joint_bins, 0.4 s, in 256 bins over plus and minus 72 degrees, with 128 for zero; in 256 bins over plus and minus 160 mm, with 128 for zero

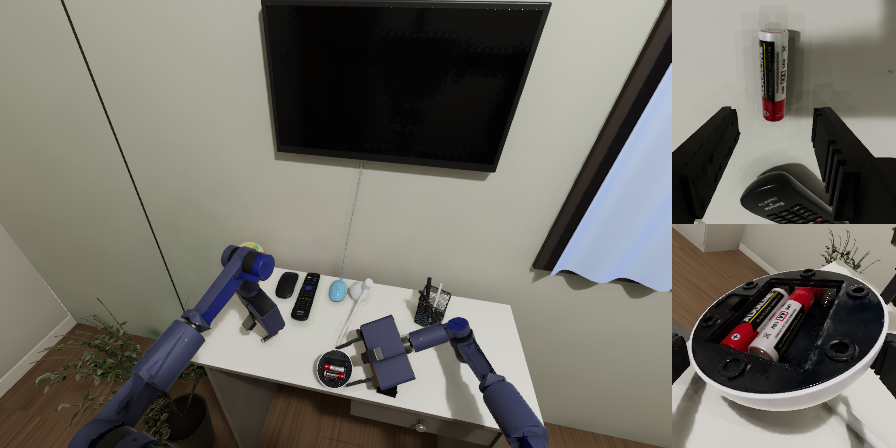R joints -70 91 88 -51 69 88 -137, 462 -42 44, -12 93 -35, 85 27 44, 79. L joints 39 111 -75 -44 -4 89 -158, 576 161 47, 12 -14 -98, 75 66 -1, 32. Base. Camera 40 -3 783, 80 -2 -59, -2 -100 1

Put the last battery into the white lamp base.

128 128 128 128 128 128 128 207 126 129 128 136 128 122 128 100 128 128 128
